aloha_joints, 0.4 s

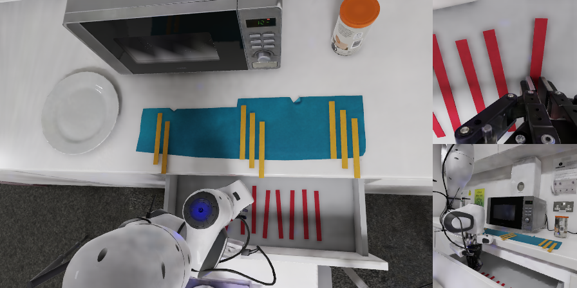R joints -15 10 6 -173 9 183 -8, 284 -57 -178, 0 -1 -100, 17 99 0, 11. Camera 293 -198 714, 20 21 -96, 5 -98 -20
[-0.262, 0.170, 0.112, -3.012, 0.164, 3.191, -0.144, 0.13]

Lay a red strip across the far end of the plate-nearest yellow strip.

[-0.168, 0.068, 0.009, -3.005, 0.126, 3.040, -0.083, 0.00]
